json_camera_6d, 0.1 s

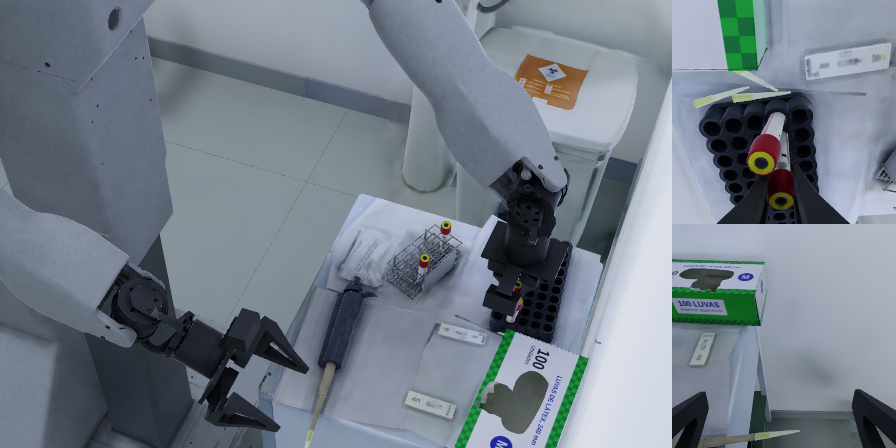R -63 212 1291, 86 50 6, -36 71 -61, 89. L 255 90 1469, 1 62 78, -90 -33 27, 15. Base. Camera 1248, 0 -66 -75
{"right": {"position": [-0.063, 0.212, 1.291], "rotation": [0.348, -0.501, -0.793, -0.363, 0.707, -0.606], "gripper": 0.089}, "left": {"position": [0.255, 0.090, 1.469], "rotation": [-0.432, 0.710, -0.556, -0.902, -0.334, 0.274], "gripper": 0.015}, "base": [0.000, 0.000, 0.000]}

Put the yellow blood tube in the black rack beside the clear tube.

{"right": {"position": [-0.063, 0.213, 1.291], "rotation": [0.349, -0.500, -0.793, -0.363, 0.707, -0.606], "gripper": 0.090}, "left": {"position": [0.255, 0.090, 1.469], "rotation": [-0.433, 0.709, -0.557, -0.902, -0.333, 0.276], "gripper": 0.011}, "base": [0.000, 0.000, 0.000]}
